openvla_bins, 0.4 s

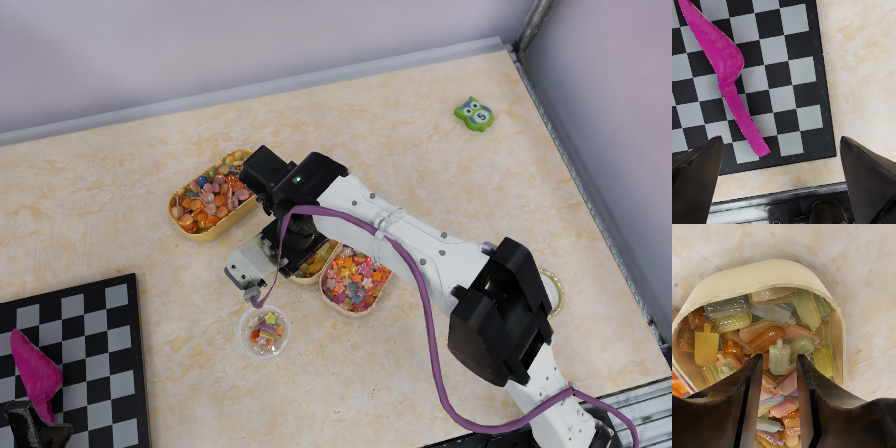R -60 32 737, -25 42 87, -71 -69 13, 24. L -357 237 486, -5 -29 96, 100 -8 3, 85. Camera 740, 1 -37 -93

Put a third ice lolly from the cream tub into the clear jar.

128 128 128 128 128 128 75 128 128 128 128 128 128 255
